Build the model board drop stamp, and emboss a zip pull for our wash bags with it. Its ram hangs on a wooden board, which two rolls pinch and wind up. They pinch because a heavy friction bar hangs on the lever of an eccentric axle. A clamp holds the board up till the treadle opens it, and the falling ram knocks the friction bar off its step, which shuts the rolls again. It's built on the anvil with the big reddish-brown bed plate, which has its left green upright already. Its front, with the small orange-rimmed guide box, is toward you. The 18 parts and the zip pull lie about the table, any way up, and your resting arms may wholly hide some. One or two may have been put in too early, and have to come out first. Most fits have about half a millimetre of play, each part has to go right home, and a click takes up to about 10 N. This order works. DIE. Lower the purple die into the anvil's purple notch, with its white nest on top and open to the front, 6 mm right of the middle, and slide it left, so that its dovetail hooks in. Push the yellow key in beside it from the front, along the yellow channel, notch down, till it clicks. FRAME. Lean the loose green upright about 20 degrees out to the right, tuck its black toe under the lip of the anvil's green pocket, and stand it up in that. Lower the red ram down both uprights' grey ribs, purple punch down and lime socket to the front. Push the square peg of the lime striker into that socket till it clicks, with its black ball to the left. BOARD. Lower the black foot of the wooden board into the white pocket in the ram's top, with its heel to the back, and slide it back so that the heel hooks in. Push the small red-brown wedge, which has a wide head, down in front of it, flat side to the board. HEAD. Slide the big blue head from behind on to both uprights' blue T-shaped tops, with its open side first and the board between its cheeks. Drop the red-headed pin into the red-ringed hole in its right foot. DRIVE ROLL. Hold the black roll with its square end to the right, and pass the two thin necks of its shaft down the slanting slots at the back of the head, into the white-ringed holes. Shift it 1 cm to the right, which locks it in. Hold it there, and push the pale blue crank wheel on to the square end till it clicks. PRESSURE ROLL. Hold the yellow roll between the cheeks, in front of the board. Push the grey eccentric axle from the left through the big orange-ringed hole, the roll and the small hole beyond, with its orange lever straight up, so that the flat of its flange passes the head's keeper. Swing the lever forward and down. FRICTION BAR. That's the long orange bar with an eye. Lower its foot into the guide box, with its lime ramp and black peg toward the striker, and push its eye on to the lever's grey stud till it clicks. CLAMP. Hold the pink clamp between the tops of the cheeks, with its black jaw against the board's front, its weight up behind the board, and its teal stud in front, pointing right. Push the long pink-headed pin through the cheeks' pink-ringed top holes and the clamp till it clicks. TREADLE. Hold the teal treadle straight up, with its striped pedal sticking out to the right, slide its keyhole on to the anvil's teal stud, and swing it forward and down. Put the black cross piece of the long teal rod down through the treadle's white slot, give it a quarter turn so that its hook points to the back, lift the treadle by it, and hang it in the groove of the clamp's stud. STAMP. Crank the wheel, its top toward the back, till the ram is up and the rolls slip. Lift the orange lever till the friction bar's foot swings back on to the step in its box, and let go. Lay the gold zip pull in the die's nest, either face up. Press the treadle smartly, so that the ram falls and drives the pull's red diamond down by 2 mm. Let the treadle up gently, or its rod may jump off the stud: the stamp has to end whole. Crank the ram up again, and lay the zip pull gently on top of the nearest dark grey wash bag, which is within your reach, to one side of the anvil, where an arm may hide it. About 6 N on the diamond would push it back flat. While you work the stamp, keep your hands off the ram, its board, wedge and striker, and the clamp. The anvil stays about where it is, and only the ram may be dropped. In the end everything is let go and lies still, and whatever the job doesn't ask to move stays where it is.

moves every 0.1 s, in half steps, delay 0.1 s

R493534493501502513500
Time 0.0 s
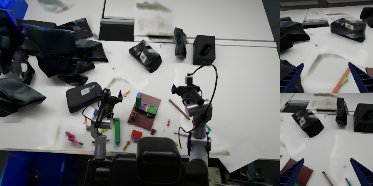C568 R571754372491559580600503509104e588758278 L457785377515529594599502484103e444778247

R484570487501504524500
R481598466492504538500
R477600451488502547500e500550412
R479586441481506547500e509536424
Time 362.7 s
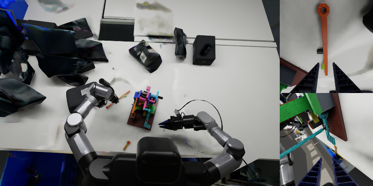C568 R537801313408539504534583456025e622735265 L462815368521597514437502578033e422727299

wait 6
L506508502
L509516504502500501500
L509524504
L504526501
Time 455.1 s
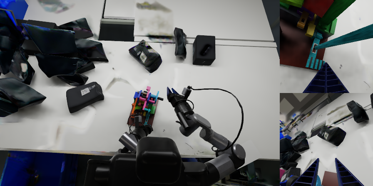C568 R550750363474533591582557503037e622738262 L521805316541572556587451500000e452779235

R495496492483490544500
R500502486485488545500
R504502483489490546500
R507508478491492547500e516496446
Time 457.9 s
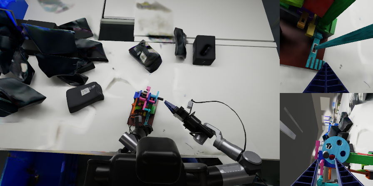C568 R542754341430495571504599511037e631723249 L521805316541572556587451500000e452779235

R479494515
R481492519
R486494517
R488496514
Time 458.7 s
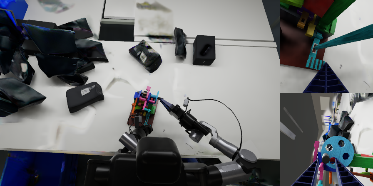C568 R536754345430495571504599511037e630729251 L521805316541572556587451500000e452779235

R496496507502500501473
R498496503502500501473
R499498502502500501484
R500500500500500500495
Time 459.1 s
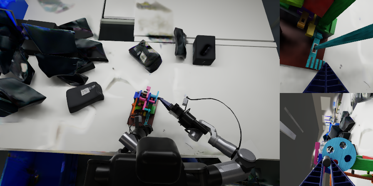C568 R535753346430494571503599511016e629730252 L521805316541572556587451500000e452779235

R500500500500500500495
R500500500500500500495
R500500500500500500505
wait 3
R502496511
R506494523
R509498530
R511502531
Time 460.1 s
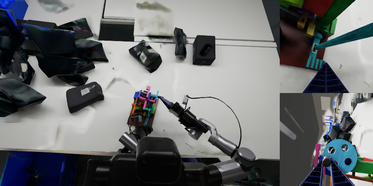C568 R535752349430494571503599512016e628729254 L521805316541572556587451500000e452779235

R511512531
R509518530
R510526525
R507532522
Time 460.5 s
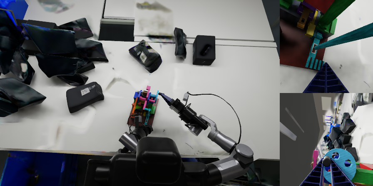C568 R537753354430493571502599512016e627729258 L521805316541572556587451500000e452779235

R506538516
R505540510
R503544502
R501548496
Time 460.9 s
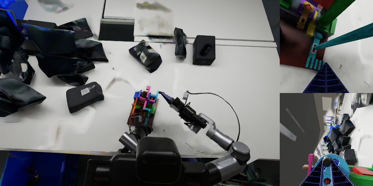C568 R538757358430492571502599513016e625732261 L521805316541572556587451500000e452779235

R499548487
R496550481
R495544475
R492538471
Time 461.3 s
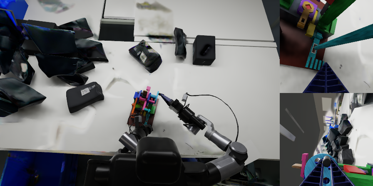C568 R538763356430492571502599513016e624735260 L521805316541572556587451500000e452779235

R490532467
R490524465
R494514477
R494506480
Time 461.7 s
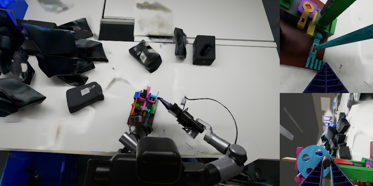C568 R536768351430493571503599512016e624737258 L521805316541572556587451500000e452779235

R494504477
R492502476
R495502485
R496498488
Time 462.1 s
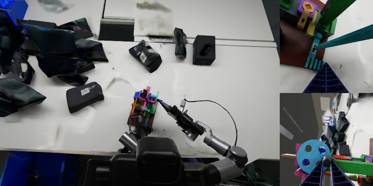C568 R535768348430494571503599512016e625738255 L521805316541572556587451500000e452779235

R495496485
R495494482
R496492483
R496494488
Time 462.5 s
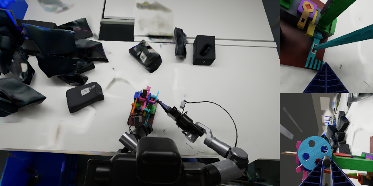C568 R535768346430494571504599511016e625738254 L521805316541572556587451500000e452779235

R497496493
R499498497
hold
hold
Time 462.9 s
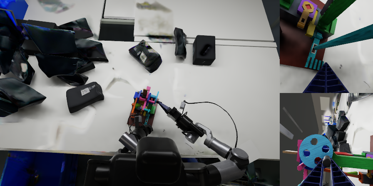C568 R534767345430494571503599511016e626737253 L521805316541572556587451500000e452779235

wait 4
R499498497500500500521
R499498497500500500521
R499498497500500500513
hold
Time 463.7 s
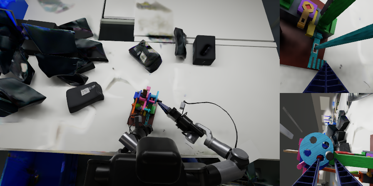C568 R534767344430494571503599511035e626737253 L521805316541572556587451500000e452779235

hold
hold
hold
R517502485
R532502469
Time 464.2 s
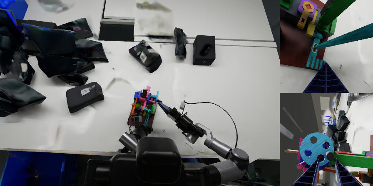C568 R535767344430494571503599511035e626737252 L521805316541572556587451500000e452779235

R538506460
R535506458
R522506474 L491498506510504507500
R507504490e502496494 L491498506510504507500e481498504
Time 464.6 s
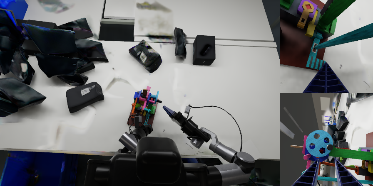C568 R542767337430494572504599512035e629732247 L520805317541571557587451499000e451779235

L487500508515504510500
L476500511522512517500
L467504507528520523500
L458514506529522526525
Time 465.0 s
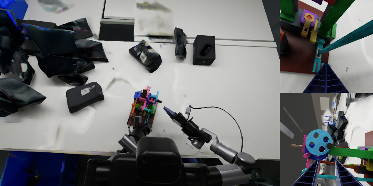C568 R542768337430495571504599511035e630731247 L517804319538567564591461486000e444778236

L456522505526524526525
L457510510524522530518
L461498515524518530500
L477484528525508528500
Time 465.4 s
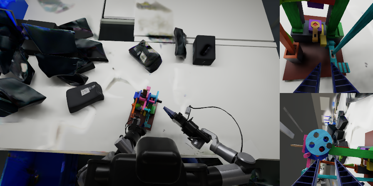C568 R542768336430494571504599511035e630731247 L508806321536561570593484466024e433776236

L483480537524498525500
L497486541514490512500
L502494544507484500500
L503494535505486496500
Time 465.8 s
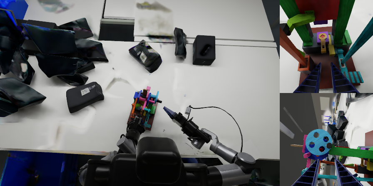C568 R542768336430494571504599511035e630731247 L505802329526555579595501468024e435776239

L502496523502492497500
L501498513
L500500507
hold
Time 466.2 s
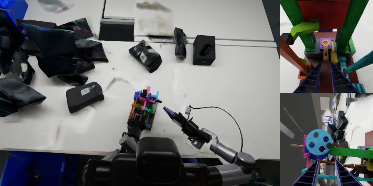C568 R542768336430494571504599511035e630731247 L506802333523553581596500472024e439777240

hold
hold
L501510503
L501522506
L501522510
